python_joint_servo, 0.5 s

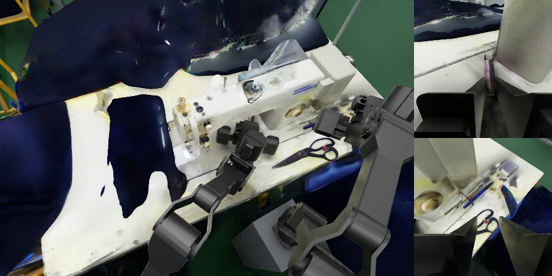R joints -65 61 48 -43 -9 -12, 139 -473 153, 37 -46 -81, -78 -63 0, 32. L joints -64 143 88 31 -20 -8, 328 -313 13, 68 -62 -38, -67 -74 0, 11. Camera 45 -3 718, 40 -21 -89, -47 -88 0
right.servo_j([-1.140, 1.059, 0.846, -0.746, -0.148, -0.203])
right.gripper.move(0.032)
left.servo_j([-1.121, 2.494, 1.543, 0.537, -0.354, -0.146])
left.gripper.move(0.011)

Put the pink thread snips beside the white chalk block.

left.servo_j([-1.126, 2.472, 1.506, 0.552, -0.358, -0.148])
left.gripper.move(0.004)
